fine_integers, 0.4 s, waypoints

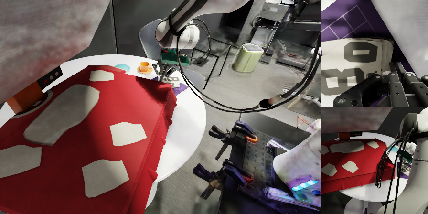R 642 -225 34, 13 12 -98, 75 63 18, 4. Camera 327 446 526, 29 -67 -69, -87 -48 10
64235,-22549,3386,12913,27795,2532,363

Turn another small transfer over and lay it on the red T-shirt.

64288,-22601,3400,12910,27790,2532,4372
